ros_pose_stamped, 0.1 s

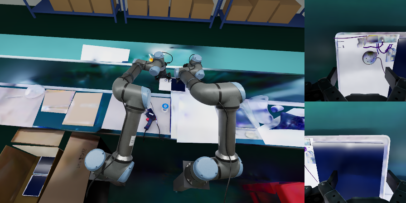R 764 -237 36, 0 22 -98, -2 -97 -22, 88. L 768 -74 38, -1 -22 -98, -1 -98 22, 87. Camera -186 -10 1079, 57 2 -82, 7 -100 2
right_pose: {position: {x: 0.7642, y: -0.2370, z: 0.0357}, orientation: {x: -0.994, y: 0.011, z: 0.002, w: 0.111}}
right_gripper: {position: 0.0876}
left_pose: {position: {x: 0.7684, y: -0.0736, z: 0.0384}, orientation: {x: 0.994, y: -0.008, z: -0.003, w: 0.111}}
left_gripper: {position: 0.0873}

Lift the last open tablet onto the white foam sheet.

right_pose: {position: {x: 0.7538, y: -0.2468, z: 0.0388}, orientation: {x: -0.994, y: 0.010, z: 0.000, w: 0.113}}
left_pose: {position: {x: 0.7583, y: -0.0865, z: 0.0404}, orientation: {x: 0.993, y: -0.012, z: -0.002, w: 0.115}}
left_gripper: {position: 0.0876}
